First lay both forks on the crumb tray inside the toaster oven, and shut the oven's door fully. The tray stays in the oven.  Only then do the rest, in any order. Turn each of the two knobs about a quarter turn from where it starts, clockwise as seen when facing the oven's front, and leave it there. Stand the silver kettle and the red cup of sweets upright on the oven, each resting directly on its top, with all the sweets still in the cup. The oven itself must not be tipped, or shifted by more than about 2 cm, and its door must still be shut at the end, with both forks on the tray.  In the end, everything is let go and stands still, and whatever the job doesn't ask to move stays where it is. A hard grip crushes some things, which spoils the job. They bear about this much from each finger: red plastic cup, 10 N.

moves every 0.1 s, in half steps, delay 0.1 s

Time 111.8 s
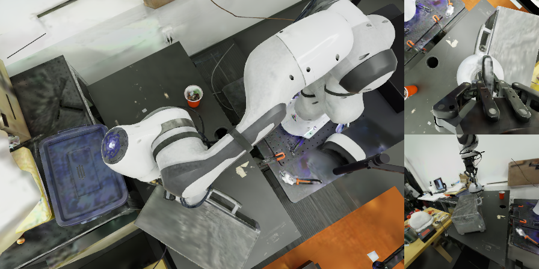C574 R494702271535593492472502404021e575619333

R522518425498494504490
R521518419498494504490
R518518414496494505490
R521518403496492505490
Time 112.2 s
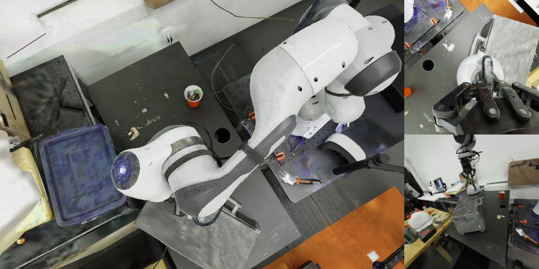C574 R500703262535594494477502403021e575619331

R511516418496494505490
R512516412497492502490
R513516410497492502490
R518516398497490502490
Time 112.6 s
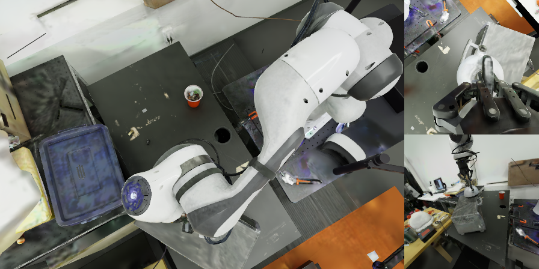C574 R506704252535594495482502402021e575620328

R510516416498494504490
R512516412498494504490
R512518412498494504490
R513518410497492502490
